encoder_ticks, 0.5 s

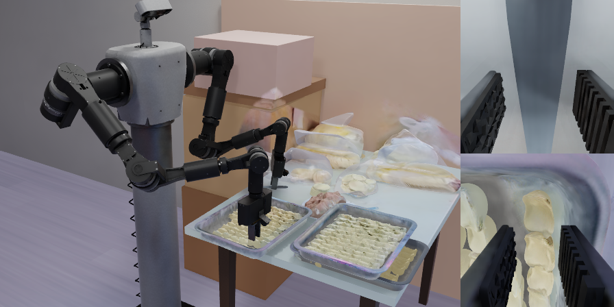R joints -39 88 45 -62 35 100 41, 562 -139 81, 0 -1 -100, -6 -100 1, 23. L joints -92 -115 86 -117 26 122 -18, 339 398 13, -10 -6 -99, 55 -84 0, 36. Camera 1325 -1425 912, -52 78 -34, 83 56 0
1607,3045,2559,1345,2448,3189,2512,23,996,740,3023,713,2340,3435,1839,36

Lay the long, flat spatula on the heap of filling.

1607,3045,2559,1345,2448,3189,2512,23,1000,738,3027,710,2342,3434,1838,20
